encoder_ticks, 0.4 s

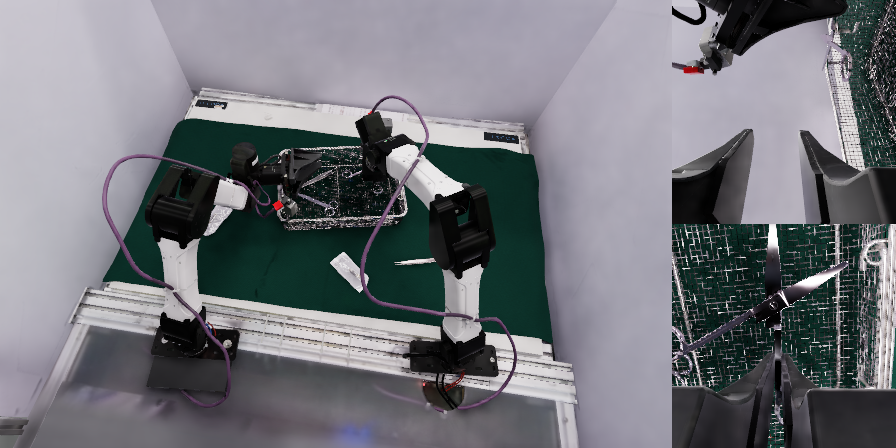R joints 27 118 97 -38 13 22, 451 -107 97, 54 1 -84, 3 -100 1, 4. L joints -13 124 62 60 70 90, 453 47 151, 11 -99 -1, -4 1 -100, 33. Camera -159 -41 932, 48 3 -88, 6 -100 0
2354,3396,3154,1610,2200,2293,4,1903,3458,2750,2734,2848,3067,33

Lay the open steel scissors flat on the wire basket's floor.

2360,3467,3153,1692,2237,2340,0,1916,3433,2747,2729,2870,3063,34
